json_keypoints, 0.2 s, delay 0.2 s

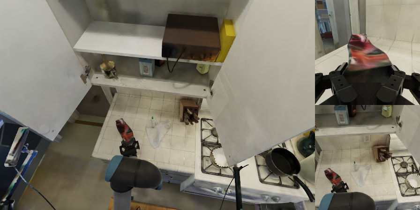R 508 229 91, 87 42 -24, 44 -90 1, 72. Camera 155 -43 1186, 53 8 -84, 15 -99 0
{"arm": {"points": [402.9, 178.0, 119.6, 487.4, 270.4, 90.5, 527.9, 187.6, 91.2]}}

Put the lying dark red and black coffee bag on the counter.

{"arm": {"points": [395.5, 178.6, 102.2, 486.2, 256.1, 72.7, 510.8, 209.1, 72.6]}}
